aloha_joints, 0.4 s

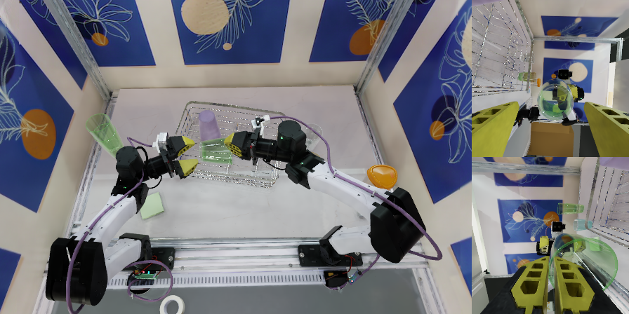R joints 37 74 47 21 -37 87, 261 18 290, 28 96 -8, -2 -8 -100, 5. L joints -7 58 23 33 59 -89, 258 124 243, 41 -91 -3, 4 -1 100, 92. Camera -191 -7 950, 52 0 -85, -2 -100 -1
[-0.124, 1.020, 0.403, 0.582, 1.022, -1.558, 0.99, 0.651, 1.293, 0.821, 0.370, -0.639, 1.512, 0.05]

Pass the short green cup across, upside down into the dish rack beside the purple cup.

[-0.377, 1.096, 0.447, 0.651, 0.760, -1.565, 1.00, 0.648, 1.292, 0.821, 0.368, -0.640, 1.511, 0.00]
